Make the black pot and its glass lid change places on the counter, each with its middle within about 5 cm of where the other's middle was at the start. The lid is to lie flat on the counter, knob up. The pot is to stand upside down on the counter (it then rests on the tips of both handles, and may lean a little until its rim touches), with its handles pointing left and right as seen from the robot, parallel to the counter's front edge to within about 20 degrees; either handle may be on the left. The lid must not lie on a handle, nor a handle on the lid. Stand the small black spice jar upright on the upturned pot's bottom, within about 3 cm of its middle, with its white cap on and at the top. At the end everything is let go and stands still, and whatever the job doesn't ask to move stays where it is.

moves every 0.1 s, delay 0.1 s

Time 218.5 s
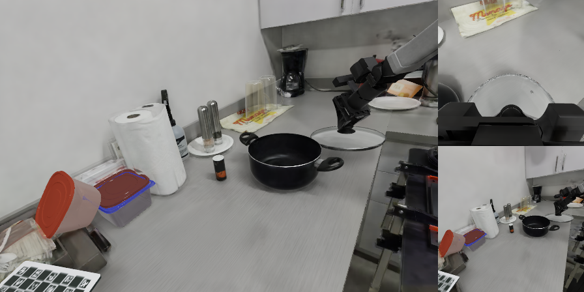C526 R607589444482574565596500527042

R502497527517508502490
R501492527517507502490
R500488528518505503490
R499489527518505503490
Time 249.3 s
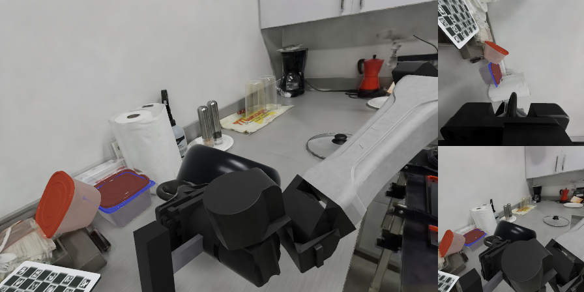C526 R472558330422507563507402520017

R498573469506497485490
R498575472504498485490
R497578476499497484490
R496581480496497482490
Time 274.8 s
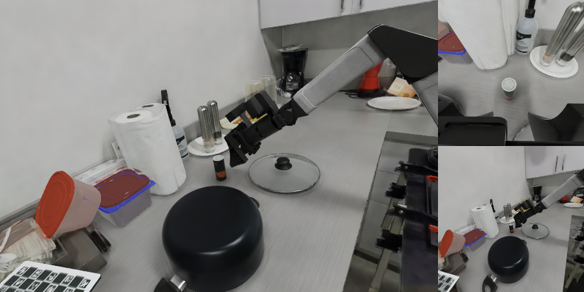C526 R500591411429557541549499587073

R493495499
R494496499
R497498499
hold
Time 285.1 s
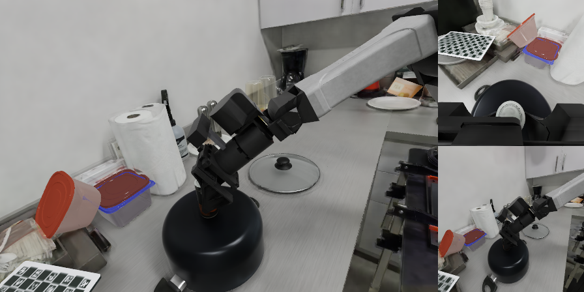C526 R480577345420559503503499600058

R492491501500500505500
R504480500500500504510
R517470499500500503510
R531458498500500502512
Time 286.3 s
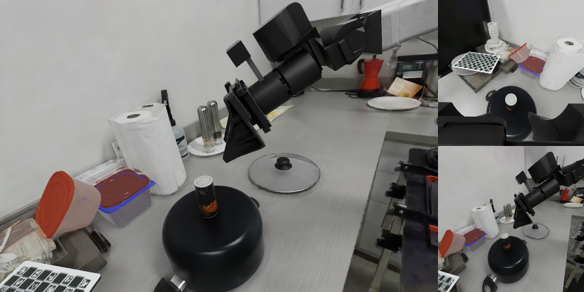C526 R495545345413549503503499600075

R507523500500500492500
R505519500500500493500
R502513500500500496500
R500509500
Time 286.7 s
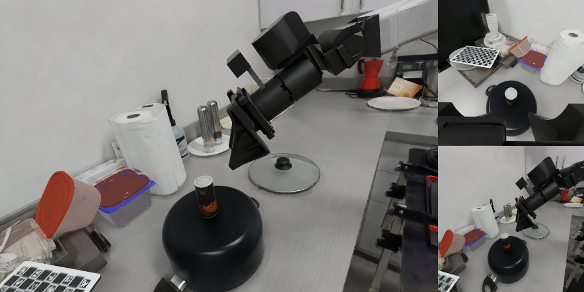C526 R497550345416554503503499600075

R499504500
hold
hold
hold
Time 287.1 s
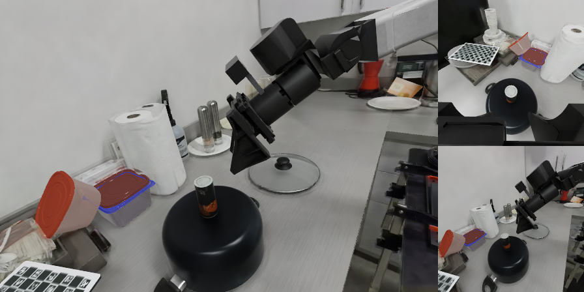C526 R497552345417556503503499600075

hold
hold
hold
hold
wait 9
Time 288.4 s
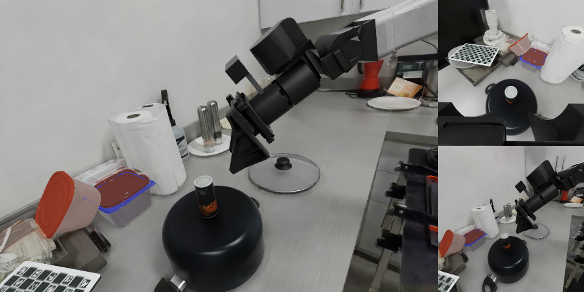C526 R497552345417555503503499600075

hold
hold
hold
hold
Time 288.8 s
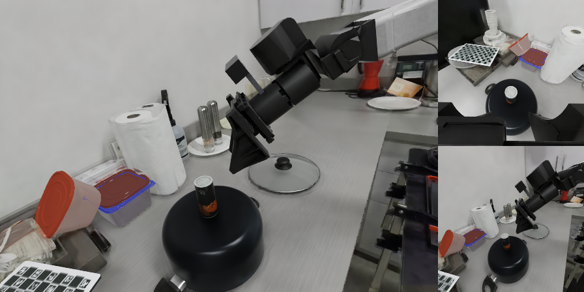C526 R497552345417555503503499600075

done
